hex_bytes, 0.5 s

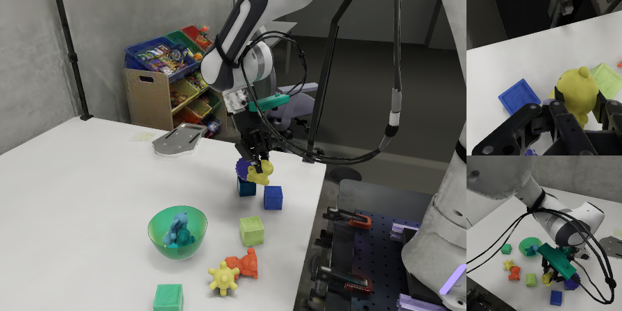R 82 485 734, 32 86 -40, -63 -12 -76, 33. Camera 657, 0 52 85, 100 0 0

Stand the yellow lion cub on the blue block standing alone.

7F56918B683A87C78AFEA
